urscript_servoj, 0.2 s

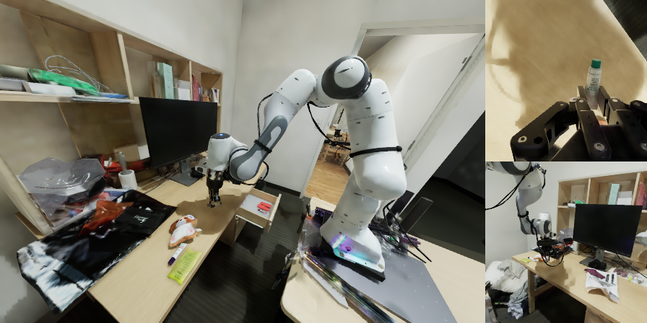R joints -4 27 26 -124 -28 152 -13, 537 222 81, 9 0 -100, -84 54 -7, 20. Camera 180 600 554, 46 -79 -42, -83 -54 12
servoj([-0.0728, 0.4750, 0.4461, -2.1649, -0.4942, 2.6514, -0.2312])
rq_move(197)

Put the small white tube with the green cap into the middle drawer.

servoj([-0.1226, 0.3899, 0.4140, -2.2572, -0.4301, 2.6929, -0.2314])
rq_move(255)
